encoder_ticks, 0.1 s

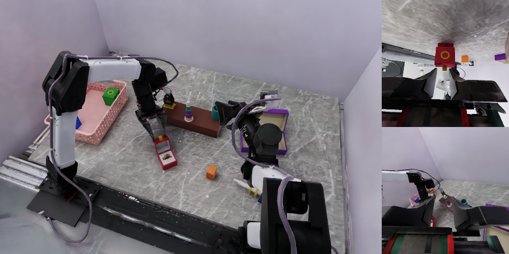R joints 14 73 21 67 -27 30, 324 -128 248, 72 65 24, 69 -62 -38, 48. L joints -24 116 87 -75 28 -66, 245 78 96, -38 -36 -85, 71 -71 -1, 35. Camera -211 -204 799, 59 21 -78, 33 -95 -1
2208,2879,2292,2808,1736,2394,48,1780,3366,3043,1191,2371,1301,35

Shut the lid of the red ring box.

2208,2879,2292,2808,1736,2394,48,1780,3369,3043,1206,2369,1299,36
